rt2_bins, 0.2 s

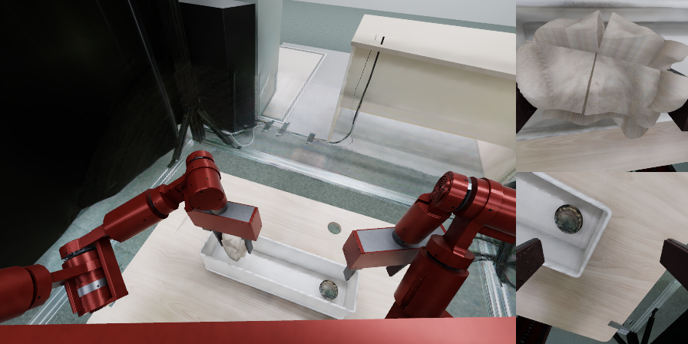R 300 -249 170, 0 0 -100, 7 -100 0, 93. L 397 56 108, -5 -15 -99, -34 -93 16, 73. Base. Camera 111 3 727, 66 -1 -75, -1 -100 0

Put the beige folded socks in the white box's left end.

0 128 128 128 128 128 128 1 128 128 121 128 128 128 66 128 128 128
